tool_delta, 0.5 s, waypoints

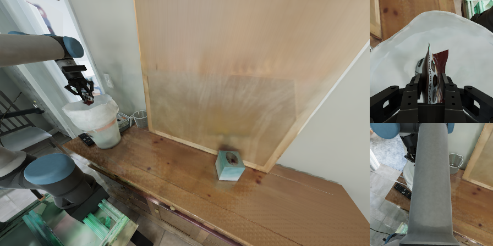R -567 287 624, 29 94 -18, -51 -1 -86, 27. Camera 639, 3 58 81, 100 -5 0

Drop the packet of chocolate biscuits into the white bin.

R493504532500500500473
